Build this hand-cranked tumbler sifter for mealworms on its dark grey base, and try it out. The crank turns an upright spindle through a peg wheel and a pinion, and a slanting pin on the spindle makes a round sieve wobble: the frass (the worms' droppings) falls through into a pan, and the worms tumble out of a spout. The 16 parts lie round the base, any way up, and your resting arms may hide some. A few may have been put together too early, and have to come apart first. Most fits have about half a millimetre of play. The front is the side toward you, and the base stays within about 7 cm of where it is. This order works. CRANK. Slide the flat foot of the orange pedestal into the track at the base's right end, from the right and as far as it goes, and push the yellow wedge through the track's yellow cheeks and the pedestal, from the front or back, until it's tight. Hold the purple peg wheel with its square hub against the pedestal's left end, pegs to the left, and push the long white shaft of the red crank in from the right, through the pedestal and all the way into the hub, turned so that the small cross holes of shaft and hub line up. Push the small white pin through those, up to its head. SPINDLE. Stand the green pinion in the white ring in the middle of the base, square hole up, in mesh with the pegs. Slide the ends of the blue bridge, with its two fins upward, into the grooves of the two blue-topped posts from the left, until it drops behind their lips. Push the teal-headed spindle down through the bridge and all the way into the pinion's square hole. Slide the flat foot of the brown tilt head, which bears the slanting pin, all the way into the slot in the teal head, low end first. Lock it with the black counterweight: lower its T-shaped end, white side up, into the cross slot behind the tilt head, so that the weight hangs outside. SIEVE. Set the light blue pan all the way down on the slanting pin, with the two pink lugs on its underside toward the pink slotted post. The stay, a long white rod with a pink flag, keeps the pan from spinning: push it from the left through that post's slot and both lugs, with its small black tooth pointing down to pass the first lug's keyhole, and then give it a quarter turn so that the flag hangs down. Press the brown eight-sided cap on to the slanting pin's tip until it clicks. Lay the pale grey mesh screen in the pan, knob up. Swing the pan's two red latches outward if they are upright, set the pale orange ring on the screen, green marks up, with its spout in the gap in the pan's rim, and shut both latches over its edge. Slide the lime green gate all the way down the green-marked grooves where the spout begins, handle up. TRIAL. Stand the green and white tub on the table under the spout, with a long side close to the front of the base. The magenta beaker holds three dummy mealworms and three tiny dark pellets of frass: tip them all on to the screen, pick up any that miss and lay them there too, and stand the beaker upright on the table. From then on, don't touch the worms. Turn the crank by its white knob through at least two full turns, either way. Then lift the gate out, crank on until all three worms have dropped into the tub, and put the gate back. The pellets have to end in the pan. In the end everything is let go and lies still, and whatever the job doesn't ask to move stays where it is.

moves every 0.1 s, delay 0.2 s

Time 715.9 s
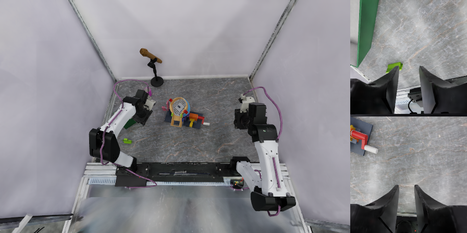C560 R580688350497570571600499504027 L438713361500598522587511451032

L488508481495495494500
L488509480495495494500
L481513475493492494500
L477514473492489493500
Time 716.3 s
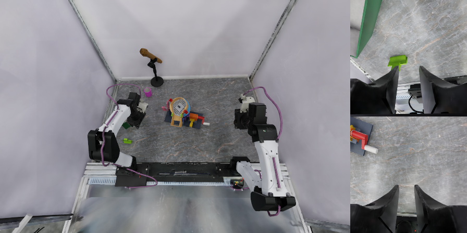C560 R580688350497570571600499504027 L428717357496599516591510460032

L480514473492489493500
L485513475493491492500
L491511478494492492500
L496510481495494491500
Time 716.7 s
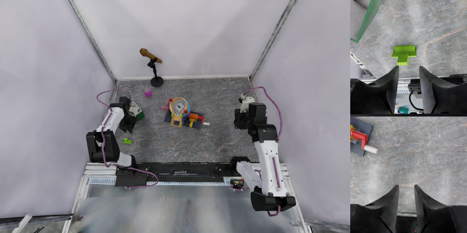C560 R580688350497570571600499504027 L416722350494600508596508474032

L500508484496495491500
L505507487496497491500
L507506489497498491500
L510505491497498491500
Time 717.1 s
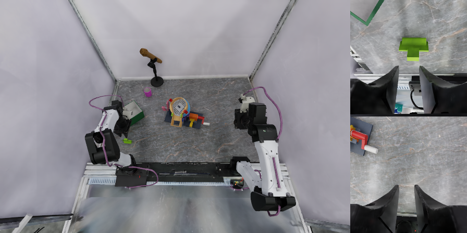C560 R580688350497570571600499504027 L408725345494600503599506485032

L510506490497498491500
L512500495498499492500
L514495499500501492500
L516494500500502492500
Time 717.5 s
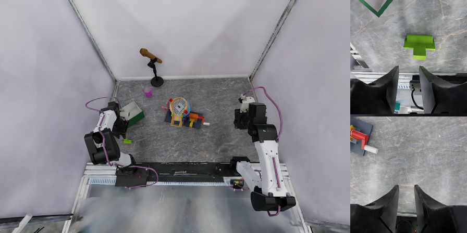C560 R580688350497570571600499504027 L406726343495600502599506489032

L516494500500502492500
L516494500500502492500
L516494501501502492500
L516494501501502492500
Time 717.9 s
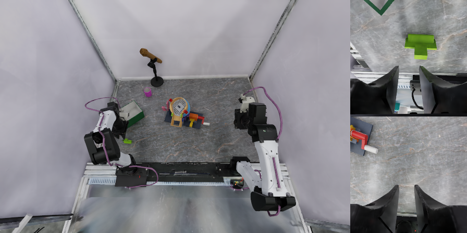C560 R580688350497570571600499504027 L405726343495600501599505489032

L516494501501502492500
L515494501501501493500
L512495502501501495500
L508496501501501497500
L505498501
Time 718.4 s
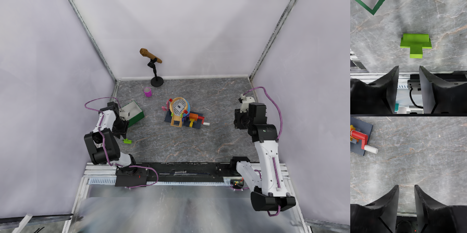C560 R580688350497570571600499504027 L407725343499600501599501489032

L503498501
hold
hold
hold
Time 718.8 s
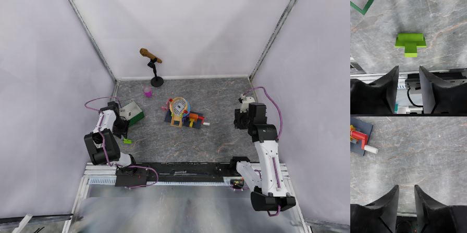C560 R580688350497570571600499504027 L409725343502600502599498488032

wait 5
L502506500
L506511501500499500500
L506518500
L504523498
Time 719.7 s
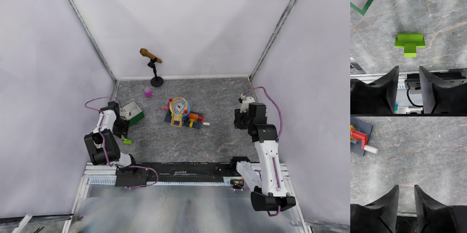C560 R580688350497570571600499504027 L410724343502600502599498488032

L502526495
L501525495497499499500
L501521496497500499500
L501520495497500499500
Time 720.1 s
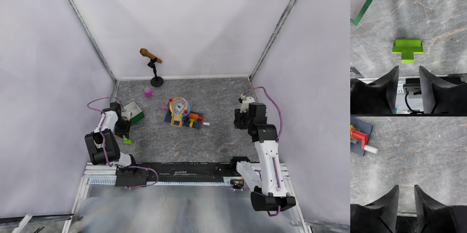C560 R580688350497570571600499504027 L411728344501600504599499488032

L501520493496500499500
L502521492496500499500
L502522492496500499500
L500519492496501499500
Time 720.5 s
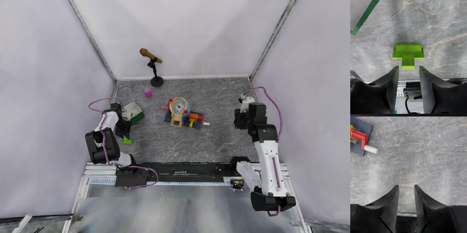C560 R580688350497570571600499504027 L410730345501600505599499488032

L499516492496501499500
L499513492496501499500
L500512491496501499500
L500512491496501499500
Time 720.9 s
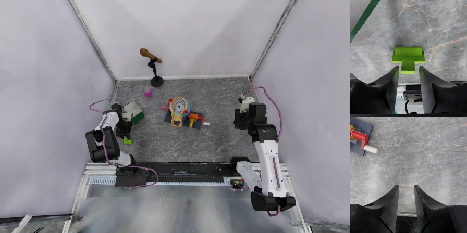C560 R580688350497570571600499504027 L410732345501600505599499488032

L500512491496501499500
L500512490496501499500
L500511491496501499500
L500507494497501499500
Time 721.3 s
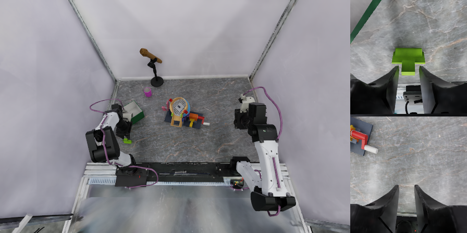C560 R580688350497570571600499504027 L411733345501600505599499488032

L499502499
hold
hold
L500499500500500500468
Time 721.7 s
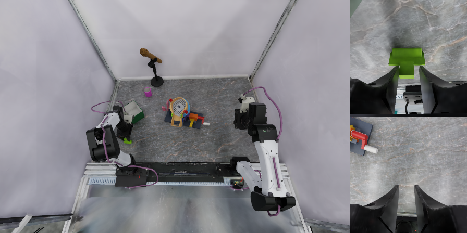C560 R580688350497570571600499504027 L411735343502600501599498487032

L500499500500500500468
L500499500500500500479
L500499500500500500479
L500499500500500500479
